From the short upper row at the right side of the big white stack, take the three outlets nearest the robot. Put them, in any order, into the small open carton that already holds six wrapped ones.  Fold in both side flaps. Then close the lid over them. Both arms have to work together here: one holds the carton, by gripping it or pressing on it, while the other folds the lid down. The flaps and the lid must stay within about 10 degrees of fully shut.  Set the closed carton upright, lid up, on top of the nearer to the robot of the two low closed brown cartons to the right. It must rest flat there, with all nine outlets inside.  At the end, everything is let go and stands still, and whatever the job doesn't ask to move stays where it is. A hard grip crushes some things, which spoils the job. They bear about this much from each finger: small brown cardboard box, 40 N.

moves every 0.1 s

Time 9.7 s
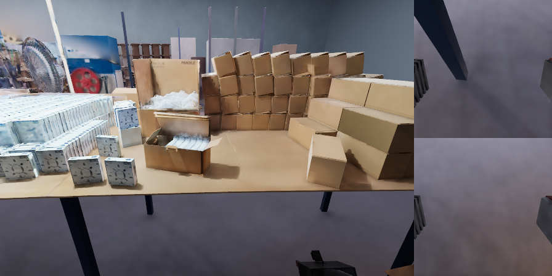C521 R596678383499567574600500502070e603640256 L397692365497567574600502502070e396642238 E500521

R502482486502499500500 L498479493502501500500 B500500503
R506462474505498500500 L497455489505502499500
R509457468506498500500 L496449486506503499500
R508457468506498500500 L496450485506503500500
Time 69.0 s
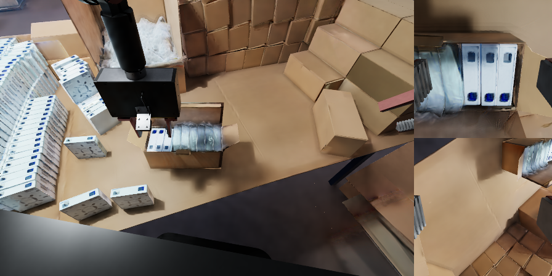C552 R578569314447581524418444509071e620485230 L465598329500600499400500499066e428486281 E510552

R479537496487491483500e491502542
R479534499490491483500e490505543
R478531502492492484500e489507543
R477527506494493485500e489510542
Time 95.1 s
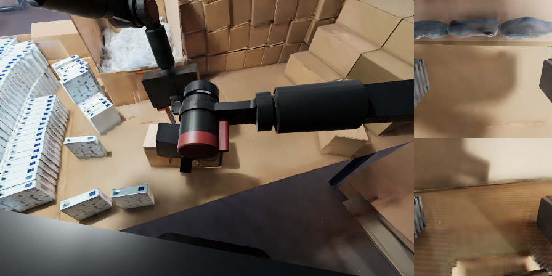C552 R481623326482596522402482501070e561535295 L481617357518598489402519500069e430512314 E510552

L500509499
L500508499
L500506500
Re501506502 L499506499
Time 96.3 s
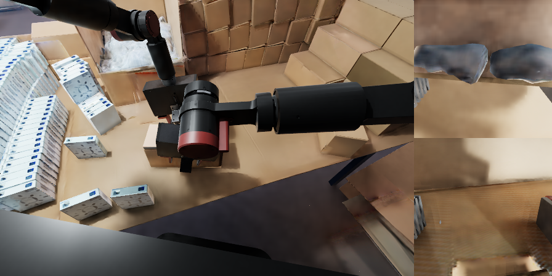C552 R481624326482596522402482501070e562537296 L481623355518598489402518500069e430512315 E510552

R500499501 L499499497
R500498502 L500499496
R500498502e501505502 L500499496
R500498502e501506502 L500500496
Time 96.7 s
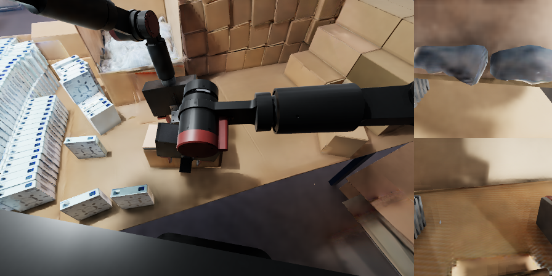C552 R481623326482596521402482501070e562538296 L480622354518598490402518501069e430511314 E510552

R501498503 L500500496
R501498504 L500499495
R500497504 L500499494
R500497504 L500499495
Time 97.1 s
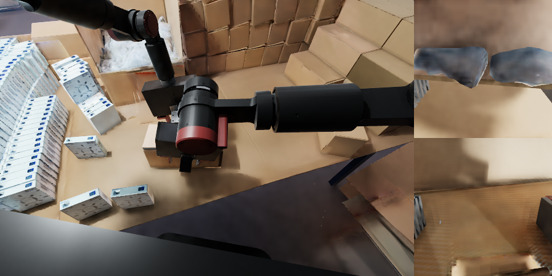C552 R481623326482596520402482500070e562539296 L480622354518598491402518501069e429510313 E510552

R501498504 L500500496
R501499504 L499500496
R500499503 L500500496
R500498503 L500500497
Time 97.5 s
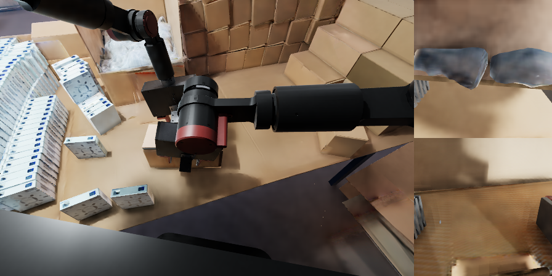C552 R481623326482596520402482500070e562538296 L480622354518598491402518501069e429510313 E510552

R501498503 L500500497
R501499503 L500500496
R500499503 L500500496
R500498503 L500500497
R501491504 L500493497
R501484504 L500486496
R500474504 L500475496
R500466503 L500467497
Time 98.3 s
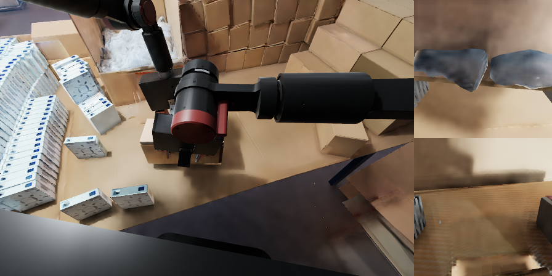C552 R481615326482596520402482501070e562535295 L480614354518598491402518501069e429507310 E510552

R501462504 L500463497
R501461504 L500462497
R501461503 L500462497
R501461504 L500462496
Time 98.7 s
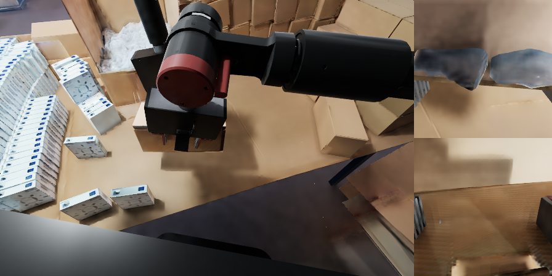C552 R481601326482596520402482500070e562528292 L480600354518598491402518501069e427502306 E510552

R501477504 L500478496
R501493504 L500494497
R501498503 L500500496
R501498503 L500500496
R500498504 L500500496
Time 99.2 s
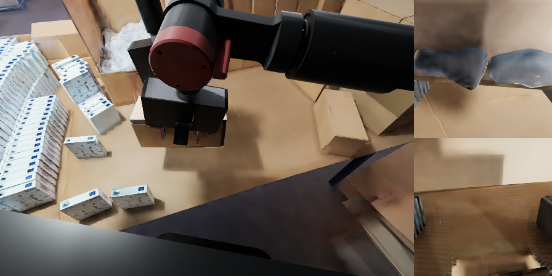C552 R481596326482596520402482500070e561526291 L480595354518598492402518500069e427500305 E510552

R500498504 L501500496
R501499503 L501500496
R501499504 L500499496
R501498504 L500499496
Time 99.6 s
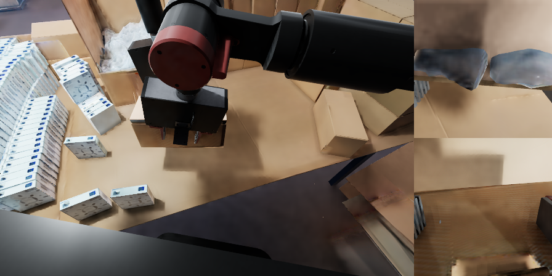C552 R481596326482596520402482500070e562526291 L480595354518598492402518501069e427500305 E510552

R501498504 L500500497
R501499504 L500500496
R501499503 L500500496
R501498503 L500500497 B502496500
R501498504 L501500496 B503491501
R500498504 L500500496 B505487502
R501499504 L500500497 B505483502
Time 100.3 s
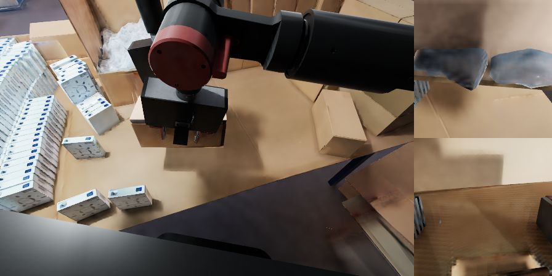C553 R482594321482596520402482500070e562524286 L481593349518598492402518500069e428499300 E510552

R501499504 L500500496 B505482503
R501498504 L500500496 B504482503
R501498503 L501499497 B504482503
R500498504 L500499496 B504482503
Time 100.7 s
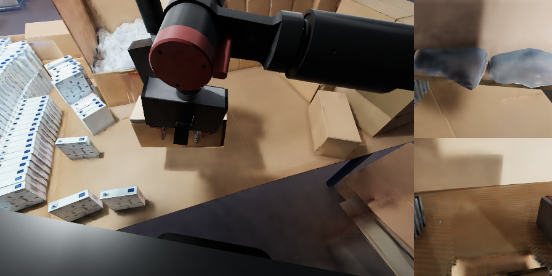C552 R484592323482596520402482500070e565523288 L483591351518598492402518500069e430497302 E510552

R500499504 L500500496 B504481503
R501499503 L500500497 B504481503
R501498504 L500500496 B504481503
R501498504 L500500496 B504481503
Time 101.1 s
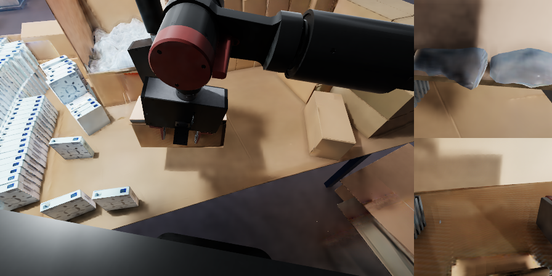C552 R486592325482596520402482501070e566522290 L485591353518598491402518501069e432497304 E510552

R501499503 L500500496 B504482503
R501499503 L501500496 B504482503
R501498504 L501500497 B504482503
R501498504 L500500497 B504482503
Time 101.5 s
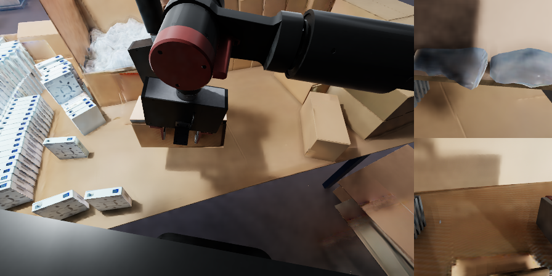C552 R487592317482596520402482500070e567522282 L486590345518598492402518501069e433496296 E510552

R501498504 L500500496 B505481503
R500499504 L500499496 B505481503
R500499504 L500499497 B504481503
R501498503 L500500496 B504481503
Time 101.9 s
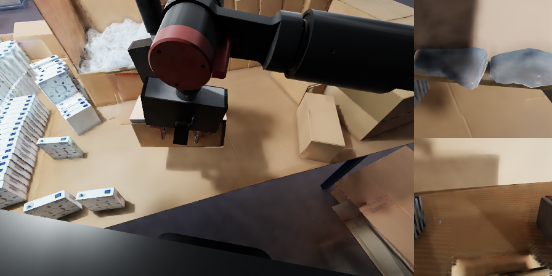C552 R489589324482596520402482500070e570520290 L488588352518598492402518501069e435494303 E510552

R501498503 L500500496 B504482503
R501499504 L500500496 B504482503
R501499504 L501500496 B504482503
R501498504 L500500497 B504482503
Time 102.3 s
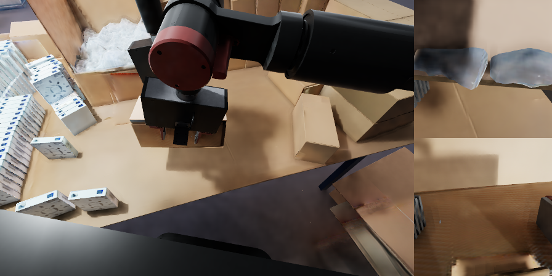C552 R483590326482596520402482500070e564520291 L482589354518598492402518500069e429494305 E510552

R501498504 L500500497 B504481503
R501498503 L501500496 B504481503
R501499503 L500500496 B504481503
R500499504 L500499496 B504482502
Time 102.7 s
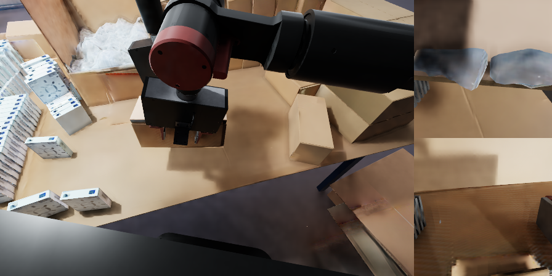C552 R488595318482596520402482500070e568525284 L487594346518598492402518500069e434500297 E510552

R500498504 L500499496 B504482503
R501498504 L500500496 B504482503
R501499504 L500500496 B504482503
R501499503 L500500497 B504481503
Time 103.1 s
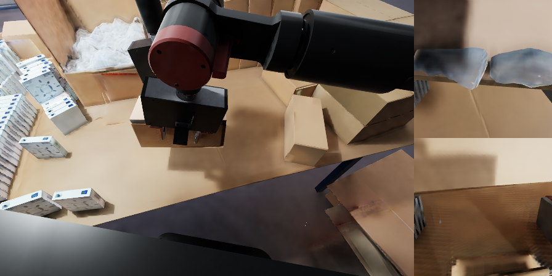C552 R488592321482596520402482500070e568522287 L487590350518598492402518501069e434496301 E510552

R501498503 L501500496 B504481503
R501498504 L501500496 B504481503
R501499504 L500500497 B504481503
R501498504 L500500497 B504482503
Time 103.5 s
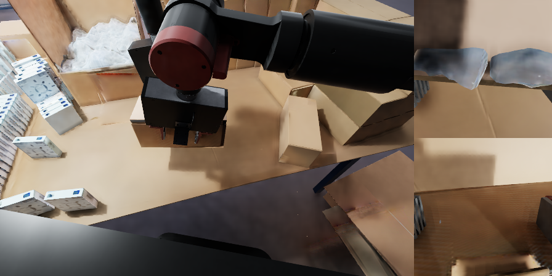C552 R490594325482596520402482500070e570524290 L489593353518598492402518501069e436499304 E510552

R501498504 L500500496 B504482503
R500498504 L500500496 B504482503
R500498504 L500500496 B504482503
R501499503 L500500496 B504482503
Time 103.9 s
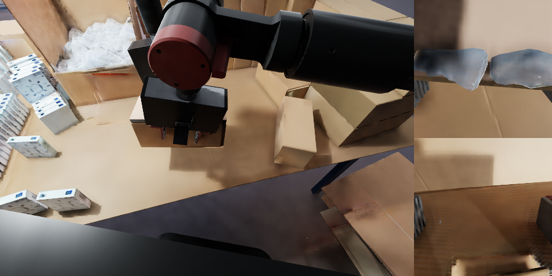C551 R487590324482596519402482500070e567520290 L486589352518598492402518500069e433495303 E510552

R501499503 L500499496 B504481503
R501498504 L500499497 B504481503
R501498504 L500500497 B504481503
R501499504 L500500496 B505481503
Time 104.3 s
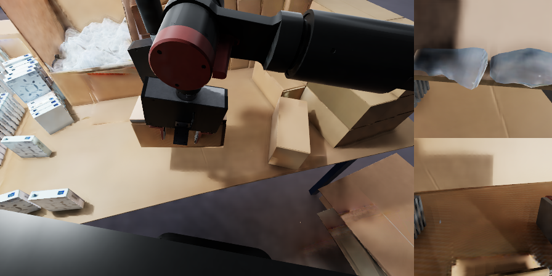C553 R484593321482596519402482499070e565523288 L482592349518598492402518499069e430498299 E510552

R501499504 L500500496 B505482503
R501498504 L501500496 B504482503
R501498503 L500500496 B504482503
R501499503 L500500496 B504482503
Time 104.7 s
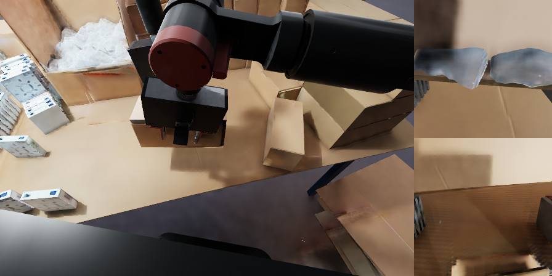C551 R484587324482596520402482500070e564517289 L483586352518598492402518501069e430492303 E510552

R501499504 L500500497 B504482503
R500498504 L500500497 B504481503
R501498504 L501500496 B504481503
R501498504 L500499496 B504481503
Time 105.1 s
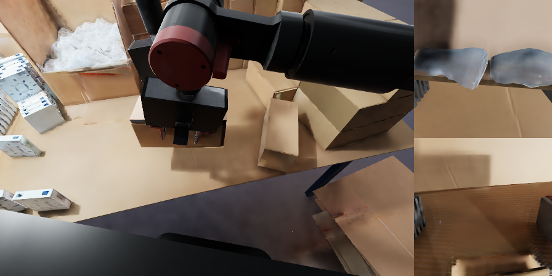C552 R481594323482596519402482500070e561524290 L480593352518598492402518500069e427499302 E510552

R501498504 L500500496 B504481503
R501499504 L500500497 B504482503
R500499503 L500500497 B504482503
R501498503 L501500496 B504482503
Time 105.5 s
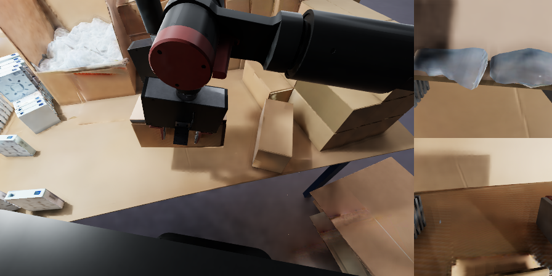C553 R486594322482596520402482500070e567525288 L485593350518598492402518500069e432499301 E510552

R501498504 L500500496 B504482503
R501499504 L500500496 B504482503
R500499504 L500499496 B504481503
R500498504 L500499496 B504481503
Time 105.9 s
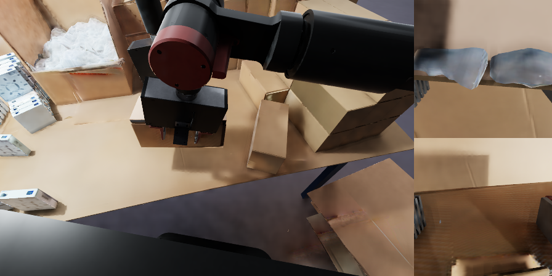C552 R485592322482596520402482500070e566522288 L485591350518598492402518501069e431496301 E510552

R501498503 L500500497 B504481503
R501499503 L500500496 B504481503
R501499504 L501500496 B504482503
R501498504 L500500497 B504482503
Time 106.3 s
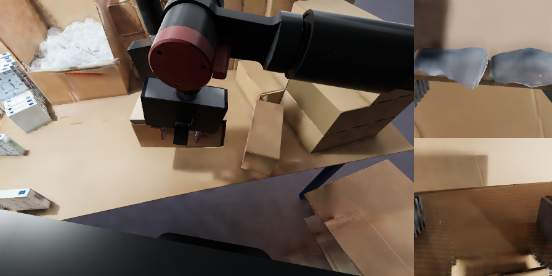C552 R484593323482596520402482500070e565523288 L483592351518598492402518501069e430498302 E510552

R501498504 L500500497 B504482503
R501498504 L500500496 B504482503
R501498504 L500500496 B504482503
R501499503 L500500496 B504481503
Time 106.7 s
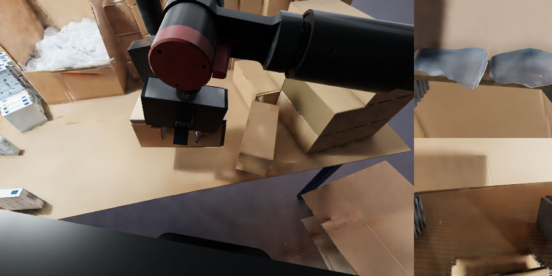C553 R489594322482596519402482500070e570525288 L488593350518598492402518500069e435499301 E510552

R501499503 L500500496 B504481503
R501498504 L500499497 B504481503
R501498504 L501499497 B504482503
R501499504 L501500496 B504482503
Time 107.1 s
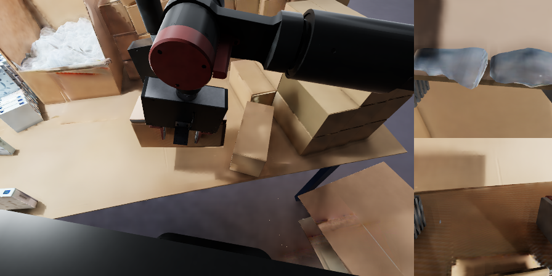C552 R483592323482596520402482500070e564523289 L482591351518598492402518500069e429497302 E510552

R500499504 L500500496 B504482503
R501498504 L500500497 B504482503
R501498504 L500500496 B504481503
R501499504 L500500496 B504481503
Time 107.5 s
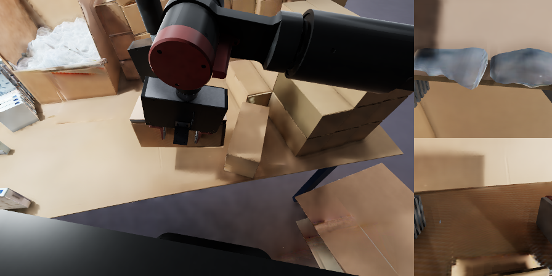C552 R485592322482596519402482499070e566522289 L484591351518598492402518500069e432496301 E510552

R501499503 L500500496 B504481503
R501498503 L500500496 B504482503
R501498504 L500500496 B504482503
R501499504 L500500497 B504482503
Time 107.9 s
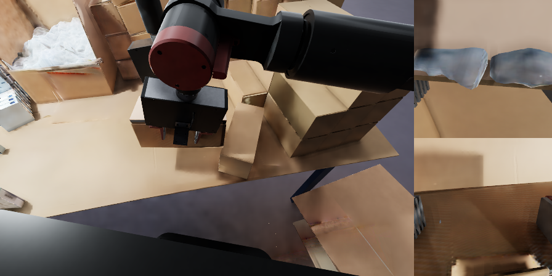C552 R487595323482596520402482501070e567525288 L486594351518598491402518501069e433499303 E510552

R501498504 L500500497 B504482503
R501498504 L501500496 B504481503
R500499503 L500500496 B504481503
R500499504 L500500496 B504481503
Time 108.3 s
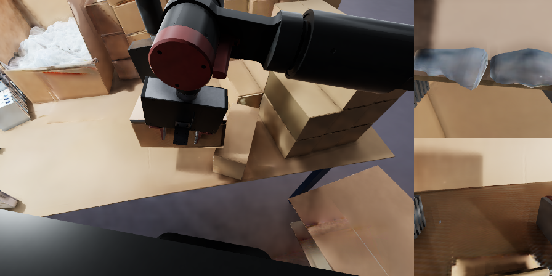C552 R490593319482596519402482500070e571523286 L489592347518598492402518500069e436498298 E510552

R501498504 L500500496 B504482503
R501498504 L500499497 B504482503
R501498504 L501499497 B504482503
R501499503 L501500496 B504482503
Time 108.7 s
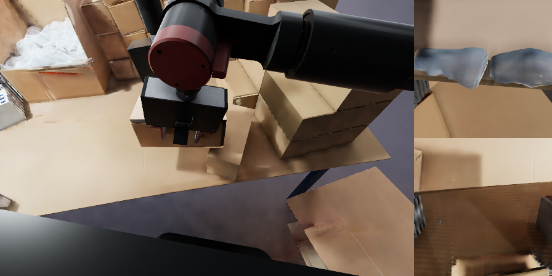C552 R487590322482596520402482500070e568520288 L487589351518598492402518501069e433495302 E510552

R501499503 L500500496 B504481503
R501498504 L500500496 B503486502
R501498504 L500500496 B501491501
R501499504 L500500496
